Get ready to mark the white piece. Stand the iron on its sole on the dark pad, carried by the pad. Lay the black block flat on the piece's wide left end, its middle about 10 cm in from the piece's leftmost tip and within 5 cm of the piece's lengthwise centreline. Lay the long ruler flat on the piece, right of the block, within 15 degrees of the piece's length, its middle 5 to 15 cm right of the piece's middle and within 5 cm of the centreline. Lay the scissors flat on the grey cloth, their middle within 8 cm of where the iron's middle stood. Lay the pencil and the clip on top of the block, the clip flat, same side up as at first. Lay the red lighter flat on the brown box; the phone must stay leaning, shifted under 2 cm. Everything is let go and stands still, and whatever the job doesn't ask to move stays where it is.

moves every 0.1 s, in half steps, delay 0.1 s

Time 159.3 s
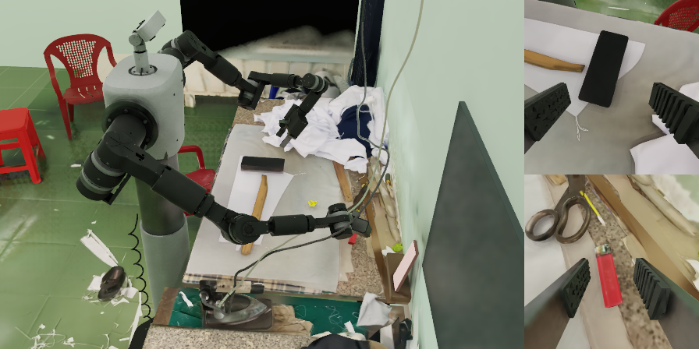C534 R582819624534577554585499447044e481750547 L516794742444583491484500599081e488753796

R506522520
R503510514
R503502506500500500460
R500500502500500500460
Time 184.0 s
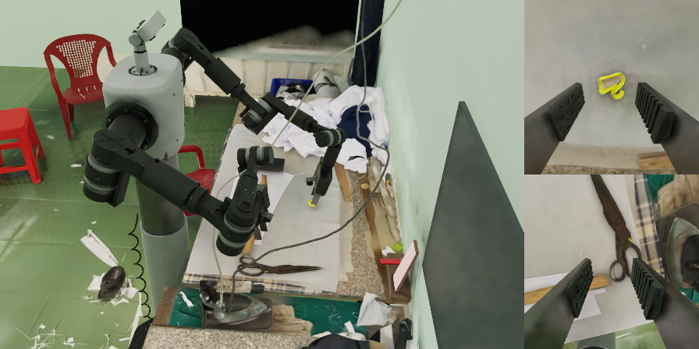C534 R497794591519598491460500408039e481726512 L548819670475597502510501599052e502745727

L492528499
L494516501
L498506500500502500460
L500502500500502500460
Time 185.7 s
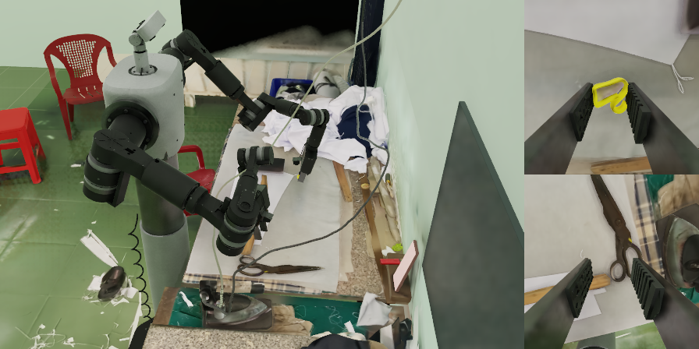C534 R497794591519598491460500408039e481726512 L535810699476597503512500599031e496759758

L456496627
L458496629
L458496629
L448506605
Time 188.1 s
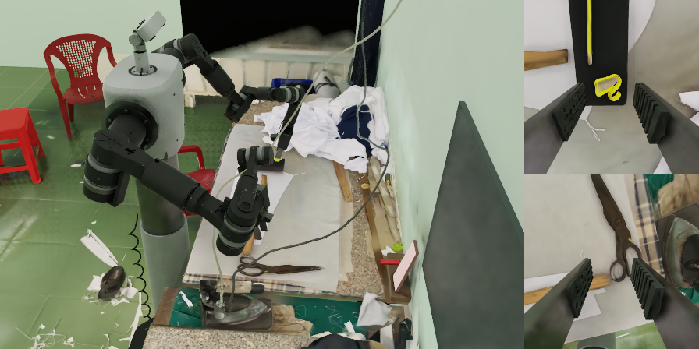C534 R497794591519598491460500408039e481726512 L516804738475597503512500599048e479766793

L557432549
L546450540
L531466527
L513484513
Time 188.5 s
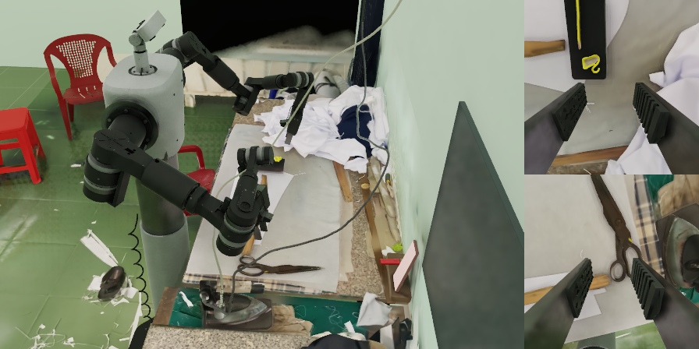C534 R497794591519598491460500408039e481726512 L525794745475597503512500599048e484759795

L506494503
hold
hold
hold
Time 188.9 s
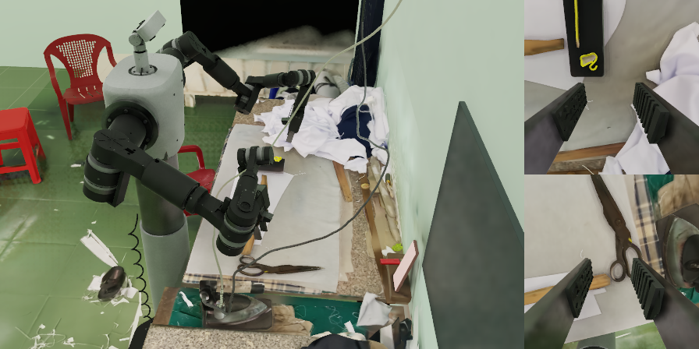C534 R497794591519598491460500408039e481726512 L525793746475597503511500599048e485758795

hold
hold
hold
hold
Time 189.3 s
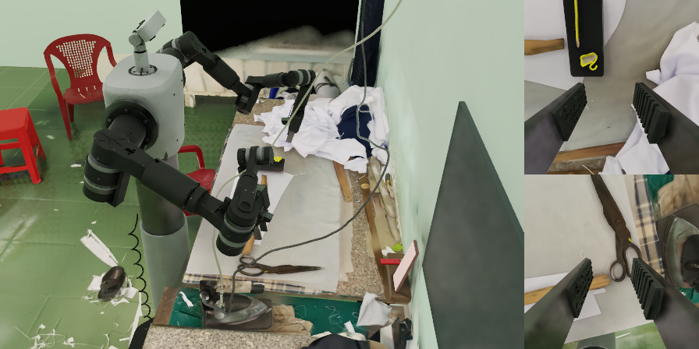C534 R497794591519598491460500408039e481726512 L526793746475597503511500599048e485758795

hold
hold
hold
hold
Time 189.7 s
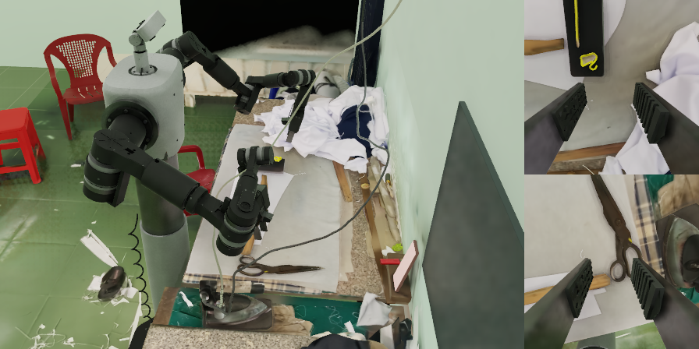C534 R497794591519598491460500408039e481726512 L526793746475597503511500599048e485758795

hold
hold
hold
hold
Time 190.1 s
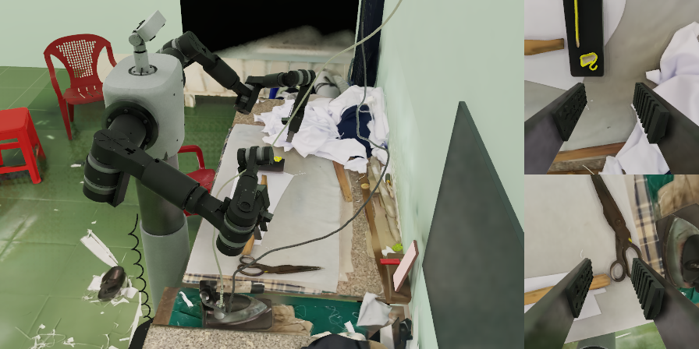C534 R497794591519598491460500408039e481726512 L526793746475597503511500599048e485758795

done
